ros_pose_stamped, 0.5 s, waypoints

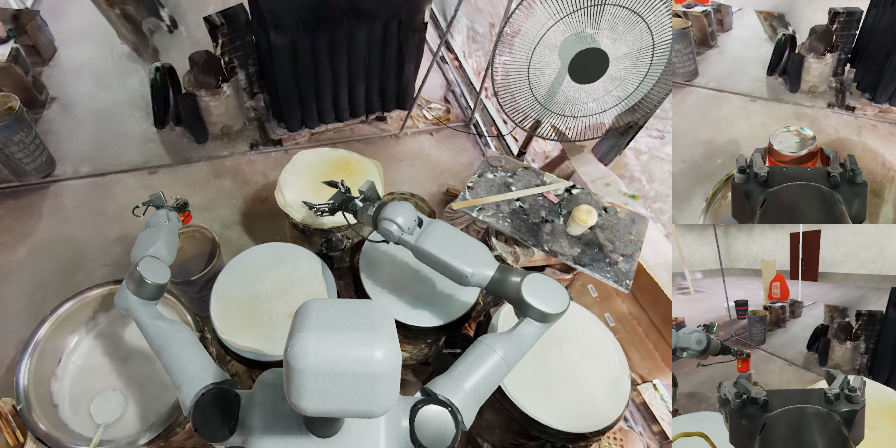R 604 67 1076, 55 76 -35, 81 -59 -1, 88. L 769 615 767, 73 27 -63, 41 -91 8, 64. Camera -127 -36 2014, 55 3 -83, 4 -100 -1
right_pose: {position: {x: 0.6040, y: 0.0672, z: 1.0759}, orientation: {x: -0.732, y: -0.372, z: -0.507, w: 0.262}}
right_gripper: {position: 0.0876}
left_pose: {position: {x: 0.7695, y: 0.6149, z: 0.7674}, orientation: {x: -0.879, y: -0.204, z: -0.427, w: 0.055}}
left_gripper: {position: 0.0641}

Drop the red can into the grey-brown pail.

right_pose: {position: {x: 0.6039, y: 0.0671, z: 1.0759}, orientation: {x: -0.732, y: -0.372, z: -0.508, w: 0.262}}
right_gripper: {position: 0.0878}
left_pose: {position: {x: 0.7503, y: 0.6739, z: 0.7650}, orientation: {x: -0.866, y: -0.246, z: -0.419, w: 0.120}}
left_gripper: {position: 0.0236}
